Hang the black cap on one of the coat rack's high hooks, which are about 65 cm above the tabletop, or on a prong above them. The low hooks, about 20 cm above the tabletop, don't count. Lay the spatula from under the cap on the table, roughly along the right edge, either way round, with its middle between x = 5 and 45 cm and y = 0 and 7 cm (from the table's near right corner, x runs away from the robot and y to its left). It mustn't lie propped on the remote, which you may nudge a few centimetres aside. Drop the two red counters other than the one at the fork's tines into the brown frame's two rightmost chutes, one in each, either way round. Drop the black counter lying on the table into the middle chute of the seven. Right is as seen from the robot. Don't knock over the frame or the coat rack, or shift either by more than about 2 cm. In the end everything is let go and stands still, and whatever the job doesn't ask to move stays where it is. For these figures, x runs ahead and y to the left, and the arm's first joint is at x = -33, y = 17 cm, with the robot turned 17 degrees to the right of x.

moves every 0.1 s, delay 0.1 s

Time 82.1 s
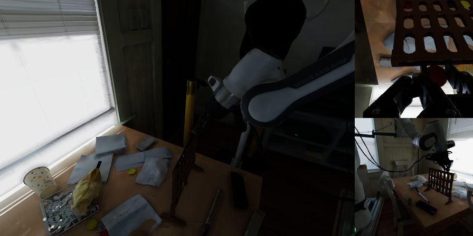C531 R516598381454586519462500408031e634493315

R508497498
R508497498
R508496498
R507496497
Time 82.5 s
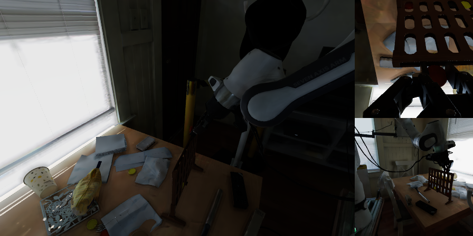C531 R517598381453586519463500407031e634492315

R505496496
R503497496
R502498497
hold
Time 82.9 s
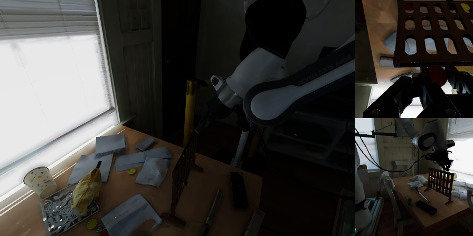C531 R518597380453586519464501407031e636492314

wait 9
R499503501
R498505501
R498506501
R498507501
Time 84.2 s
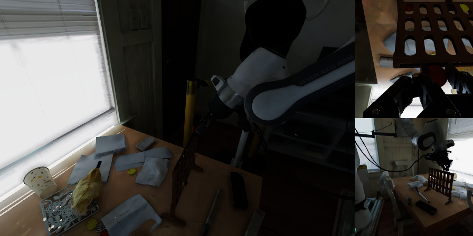C531 R518597380453586519464500407031e636492314

R497506502
R496505502
R495506503
R494506503
R494506503
R494506503
R495506503
R495506503
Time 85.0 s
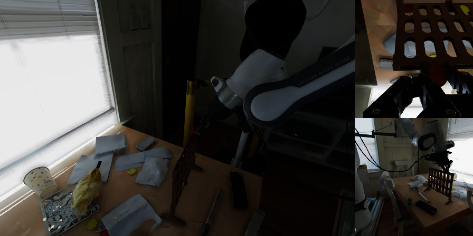C531 R518598380453587518464500407031e635492314

R496506502
R497506502
R498504501
hold
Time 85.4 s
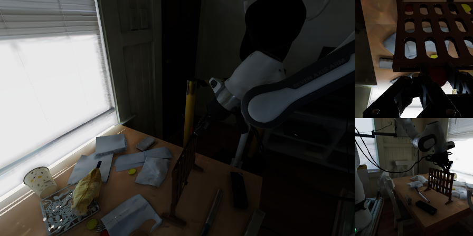C531 R517599381453586519464500407031e634493315

R501502500
R501502500
R501502500
R501502500
R501502500
R501502500
R501502500
R501502500
R501502500
R501502500500500500517
R501502500500500500517
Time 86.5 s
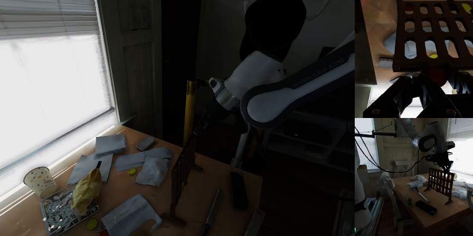C531 R517599381453586519464500407031e634493315

R501502500500500500517
R501501499500500500510
R514486492500498500495
R528472485500496499493
